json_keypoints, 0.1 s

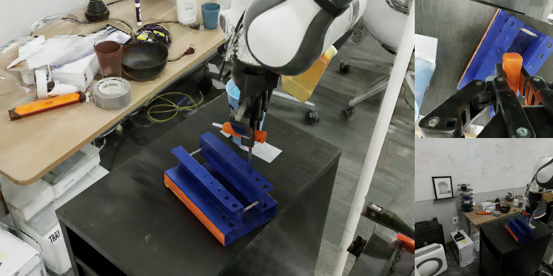R 429 -4 167, 1 0 -100, -19 98 0, 19. Camera 87 566 735, 46 -60 -65, -80 -60 0
{"arm": {"points": [428.0, -3.1, 287.4, 432.6, -22.5, 167.5, 425.1, 15.4, 167.3]}}

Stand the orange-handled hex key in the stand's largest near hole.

{"arm": {"points": [427.5, -2.9, 311.2, 430.1, -12.9, 191.2, 426.1, 7.1, 191.2]}}
